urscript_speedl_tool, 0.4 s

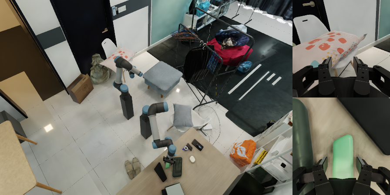R 247 1956 538, -8 97 -24, -96 0 29, 56. L -289 2029 2154, -22 25 94, 97 17 18, 43. Camera 2728, 0 80 60, 100 0 0

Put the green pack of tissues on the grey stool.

speedl(in_tool([0.000, 0.000, 0.000, 0.00, 0.00, 0.00]), a=5) # right
rq_move(208) # right
speedl(in_tool([0.000, 0.000, 0.000, 0.00, 0.00, 0.00]), a=5) # left
rq_move(127) # left
